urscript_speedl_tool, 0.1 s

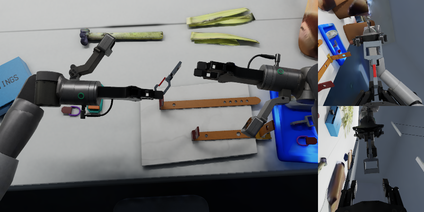R 96 575 256, -99 -2 15, -1 -99 -16, 52. L 2 583 198, 100 -1 -4, -2 -97 -22, 7. Camera 850, 0 96 28, 100 0 0

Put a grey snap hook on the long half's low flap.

speedl(in_tool([0.000, -0.008, 0.008, 0.03, 0.04, -0.08]), a=5) # right
rq_move(73) # right
speedl(in_tool([0.003, 0.006, 0.002, 0.00, 0.00, 0.00]), a=5) # left
rq_move(255) # left
